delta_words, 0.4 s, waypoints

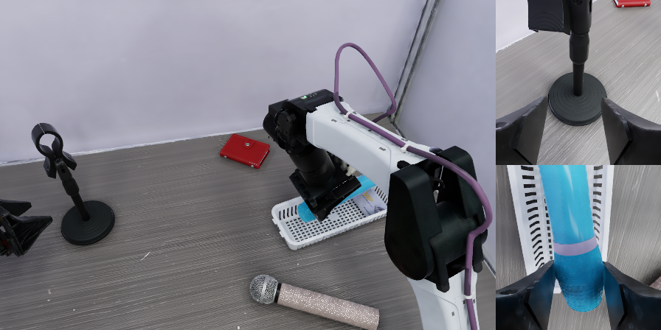R 140 642 489, 42 89 16, 39 -2 -92, 45. L -388 609 447, 53 10 84, 85 -1 -53, 56. Camera 741, 0 73 68, 100 -1 0

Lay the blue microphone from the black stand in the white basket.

R close 15 L right 3 up 8 near 1 cw 1 open 1
